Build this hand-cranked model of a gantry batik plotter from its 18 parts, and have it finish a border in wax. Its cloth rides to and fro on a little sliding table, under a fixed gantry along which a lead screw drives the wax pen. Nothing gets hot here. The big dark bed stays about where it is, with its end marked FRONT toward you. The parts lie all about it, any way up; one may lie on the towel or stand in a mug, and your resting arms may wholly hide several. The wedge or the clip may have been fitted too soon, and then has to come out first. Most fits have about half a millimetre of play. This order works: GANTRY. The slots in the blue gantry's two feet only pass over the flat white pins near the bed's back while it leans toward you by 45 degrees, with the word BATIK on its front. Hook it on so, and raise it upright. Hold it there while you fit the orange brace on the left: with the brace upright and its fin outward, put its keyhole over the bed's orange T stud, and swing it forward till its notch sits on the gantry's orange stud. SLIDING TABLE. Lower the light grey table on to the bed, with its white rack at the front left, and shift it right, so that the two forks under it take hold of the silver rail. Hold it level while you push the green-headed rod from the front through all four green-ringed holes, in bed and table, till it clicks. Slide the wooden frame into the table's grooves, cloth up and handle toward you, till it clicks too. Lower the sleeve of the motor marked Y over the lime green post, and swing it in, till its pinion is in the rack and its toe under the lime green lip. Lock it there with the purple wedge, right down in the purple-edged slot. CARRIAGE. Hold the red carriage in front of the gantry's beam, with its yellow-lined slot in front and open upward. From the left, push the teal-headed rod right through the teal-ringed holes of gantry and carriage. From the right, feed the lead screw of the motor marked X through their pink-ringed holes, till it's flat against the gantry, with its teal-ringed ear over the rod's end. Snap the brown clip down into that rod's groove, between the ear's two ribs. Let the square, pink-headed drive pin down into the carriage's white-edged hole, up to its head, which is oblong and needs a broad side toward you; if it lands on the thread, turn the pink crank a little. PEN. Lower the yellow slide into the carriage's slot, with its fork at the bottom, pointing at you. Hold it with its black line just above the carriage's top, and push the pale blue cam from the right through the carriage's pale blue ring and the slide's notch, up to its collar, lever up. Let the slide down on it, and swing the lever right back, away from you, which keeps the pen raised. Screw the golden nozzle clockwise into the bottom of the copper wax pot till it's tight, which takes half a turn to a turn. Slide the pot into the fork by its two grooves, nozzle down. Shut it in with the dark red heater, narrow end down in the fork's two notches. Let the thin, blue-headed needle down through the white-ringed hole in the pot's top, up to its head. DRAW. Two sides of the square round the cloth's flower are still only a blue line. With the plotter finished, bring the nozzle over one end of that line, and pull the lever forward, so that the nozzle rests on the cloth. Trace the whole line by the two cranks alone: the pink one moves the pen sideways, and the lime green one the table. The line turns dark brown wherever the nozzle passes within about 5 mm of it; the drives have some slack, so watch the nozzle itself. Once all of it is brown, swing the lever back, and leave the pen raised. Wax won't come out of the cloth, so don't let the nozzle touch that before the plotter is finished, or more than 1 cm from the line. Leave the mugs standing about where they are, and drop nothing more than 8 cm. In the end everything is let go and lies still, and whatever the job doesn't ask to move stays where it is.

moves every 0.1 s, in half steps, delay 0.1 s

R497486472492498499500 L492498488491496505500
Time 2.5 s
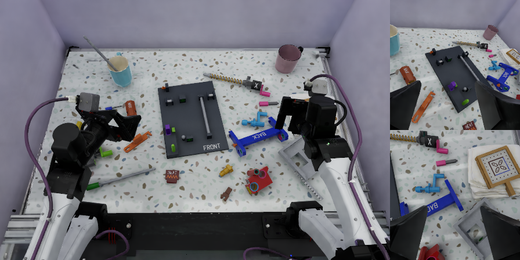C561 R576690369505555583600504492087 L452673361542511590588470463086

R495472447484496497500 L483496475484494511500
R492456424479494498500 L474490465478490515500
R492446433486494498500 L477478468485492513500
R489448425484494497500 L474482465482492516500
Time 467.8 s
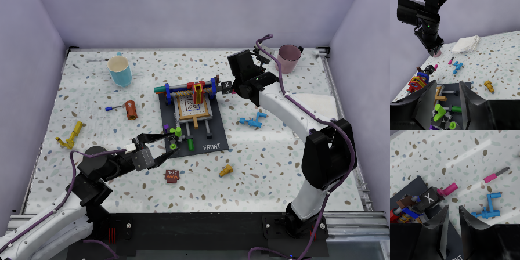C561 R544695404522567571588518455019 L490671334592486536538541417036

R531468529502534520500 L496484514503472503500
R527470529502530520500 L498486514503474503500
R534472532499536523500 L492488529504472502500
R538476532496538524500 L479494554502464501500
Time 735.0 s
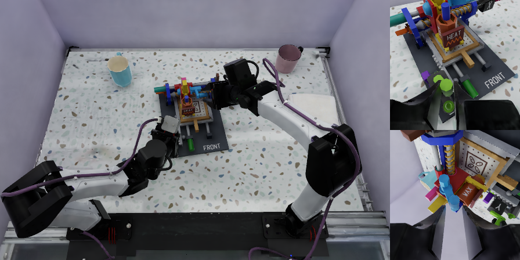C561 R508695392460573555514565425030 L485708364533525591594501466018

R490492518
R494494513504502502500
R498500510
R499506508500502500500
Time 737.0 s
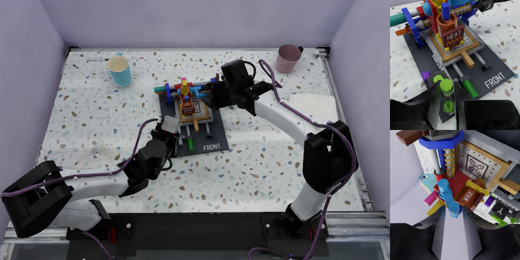C561 R508696393461573556513565425023 L485708364533525591594501466018

R500498500500500500485
R500498500500500500494
R500498500500500500494
R500498500500500500494
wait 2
R502502496
R502504494496498498490
R506488502
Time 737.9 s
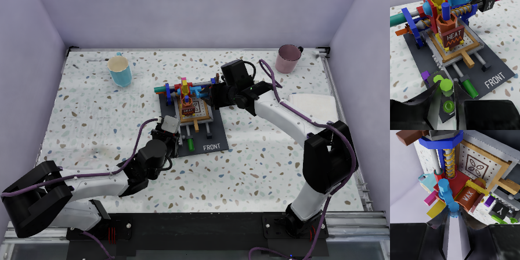C561 R508696393461573556513565425015 L485708364533525591594501466018

R507470509
R505462518
R504460521498496499490
R503466519
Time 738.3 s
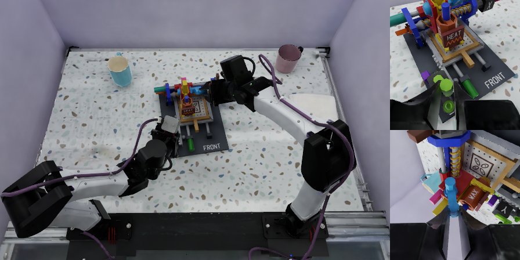C561 R507693395462573556513564425015 L485708364533525591594501466018

R504468521
R502468525501494503490
R500468530503496503490
R498468534502496505490
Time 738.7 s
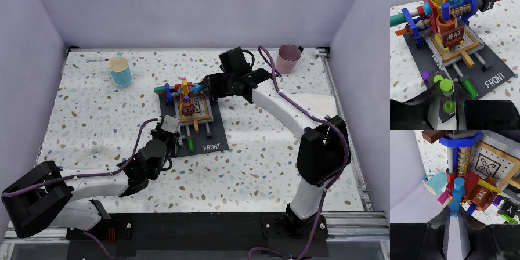C561 R507691398462574555514563424015 L485708364533525591594501466018

R498470539503496503490
R498472540504496506490
R498476540504496506490
R496476544508496508490
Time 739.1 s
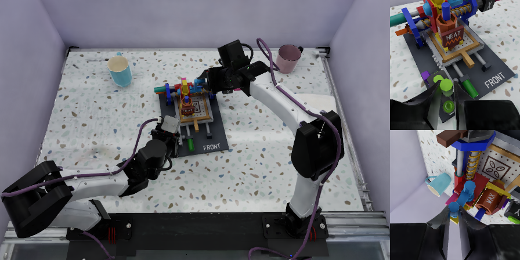C561 R506690403462575555514563424015 L485708364533525591594501466018

R494476550510496507490
R494480550510496507490
R493484551512496507490
R494490548509496508490
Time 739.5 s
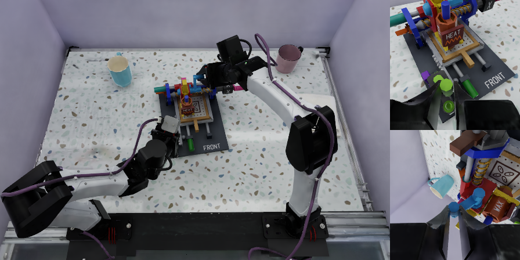C561 R505691408462574555514564424015 L485708364533525591594501466018

R495494546509498508490
R495498541509498508490
R497498536508498506490
R500498530508498506490
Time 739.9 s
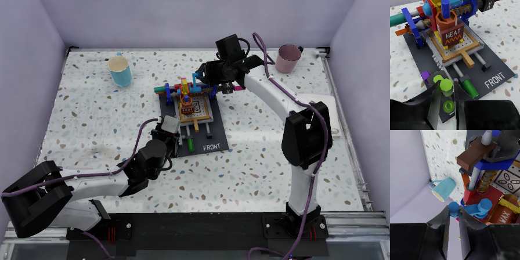C561 R504694412462574556514564425015 L485708364533525591594501466018

R499498523507498505490
R499500517505498504490
R500502511503500503490
R499506508
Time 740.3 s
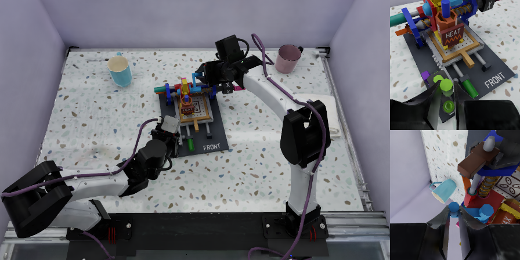C561 R504695413462573556514564425015 L485708364533525591594501466018

R499508508501500503490
R502508510
R502508510
R502506510
R502506510
R502506510
R501506507
R500504504
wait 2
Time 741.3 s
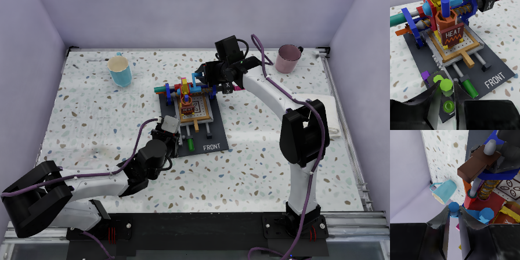C561 R504696414461573556513565425015 L485708364533525591594501466018

hold
hold
hold
hold
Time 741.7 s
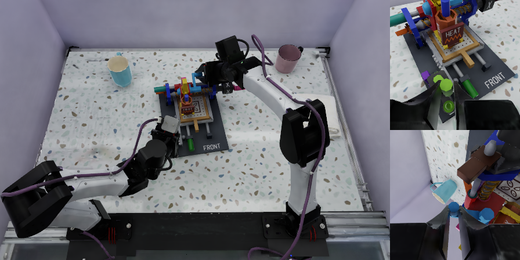C561 R504696414461573556513565425015 L485708364533525591594501466018

R500500500500500500536 L500502500499500502533
R500500500500500500536 L499502502499500502533
R500500500500500500531 L500500500499500502530
R504504495
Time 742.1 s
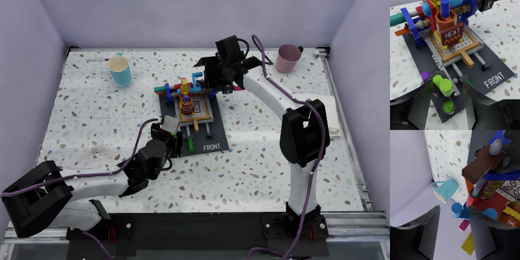C561 R503695415460571557512566426050 L486708363533526591594501465050

R505508493
R505508493
R504506495
R505506493495500496500 L492510499496498505500
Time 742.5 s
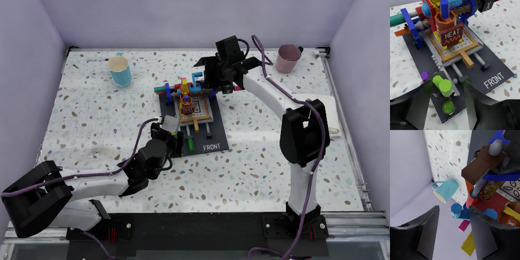C561 R503695415460572557512566426050 L486708364533526591594501465050

R504506491495498496500 L486520498494496508500
R523488477495498496500 L473512477494494508500
R539466465497496497500 L464502458494494508500
R539462465 L465496461495494507500
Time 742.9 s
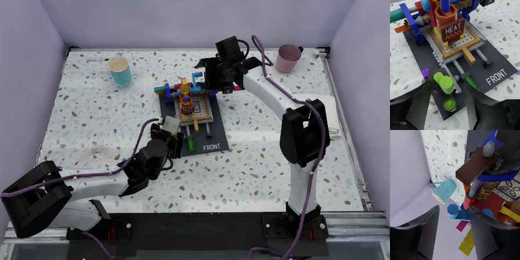C561 R505698413461574554513563423050 L484709362532529590594504465050

R550440454504494500500 L460494452496494505500
R553430444509492500500 L454508450493492510500
R562440433509492500500 L454498445493492510500
R568446429511492500500 L456480446496492505500
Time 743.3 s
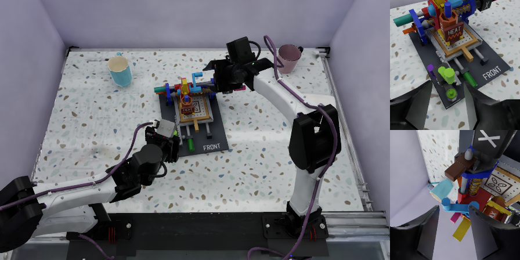C561 R514692407461575554513563423050 L482702355533527591594503465050

R557456440510494502500 L460482461496490505500
R554468441506494501500 L461484465496490505500
R545472446506492501500 L463488469496490505500
R543480447504492500500 L463490469496490505500
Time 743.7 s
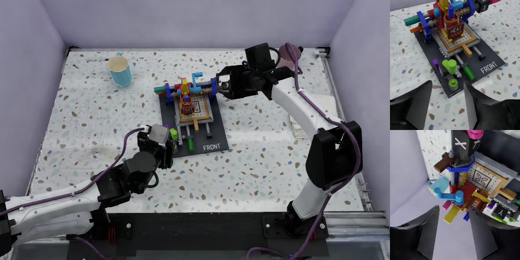C561 R524690398461574555513563424050 L478697349532526591594503466050

R539480451503492499500 L465490474497490503500
R533478460505494498500 L475490478499492502500
R528482466505496498500 L482494481
R524486469 L486496481499496502500
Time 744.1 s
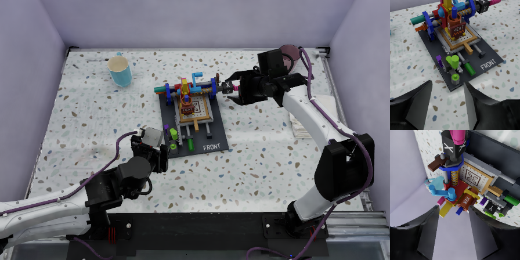C561 R530689393461574555513563424050 L475693345532526591594502466050

R520486474 L489494486500498500500
R519484478 L490492489
R516484479504498500500 L491494490
R516484479 L493494491501498498500
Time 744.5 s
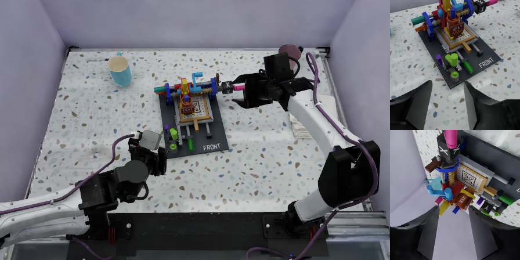C561 R533689391461574555513563424050 L475691343533525591594502465050

R516484479 L493494491
R512484481504496500500 L492496494
R507484483504496500500 L493500495
R502486486504496500500 L492500499
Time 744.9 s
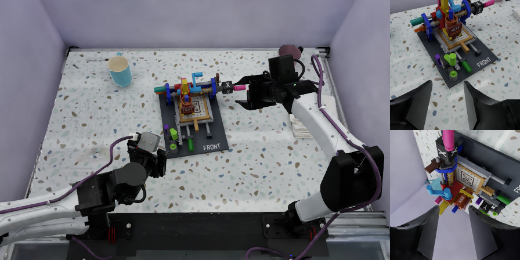C561 R535689389462574556512564424050 L475690342535525591593501464050

R498486488504496500500 L494502499
R500486489504496500500 L494502499
R500486491505496498500 L496500500
R500486491504496500500 L496500500
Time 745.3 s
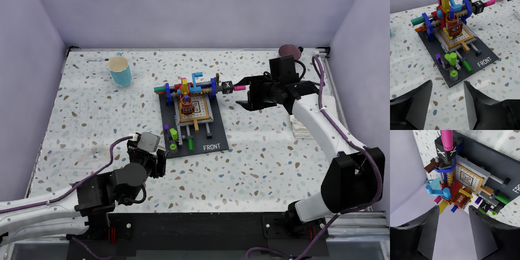C561 R535687389461573557512565425050 L474690341533525591594501465050

R499492493
R500500496
R499506497
R500506500
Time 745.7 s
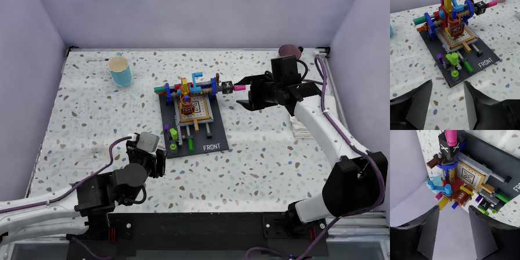C561 R535687388461572557513566426050 L474690342532525591594501466050

hold
hold
hold
hold
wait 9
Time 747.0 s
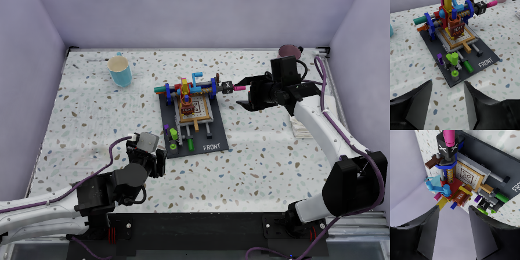C561 R535687388461573556513565425050 L474690341532525591594501466050

done
